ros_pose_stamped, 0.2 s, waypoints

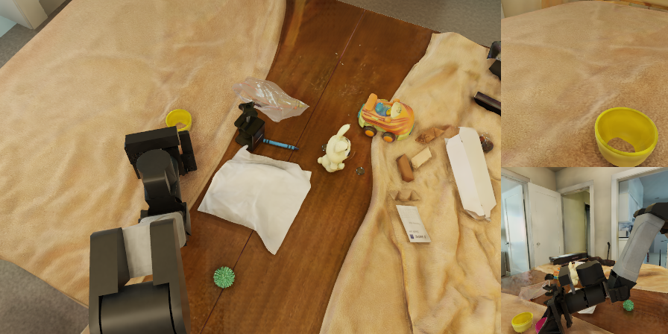R 405 382 29, 69 68 -26, 70 -71 0, 74. Camera 142 -6 752, 40 25 -88, 53 -85 0
pose: {position: {x: 0.4052, y: 0.3817, z: 0.0290}, orientation: {x: -0.734, y: -0.301, z: -0.563, w: 0.232}}
gripper: {position: 0.0740}

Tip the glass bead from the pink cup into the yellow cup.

pose: {position: {x: 0.4047, y: 0.3816, z: 0.0280}, orientation: {x: -0.735, y: -0.301, z: -0.562, w: 0.231}}
gripper: {position: 0.0739}
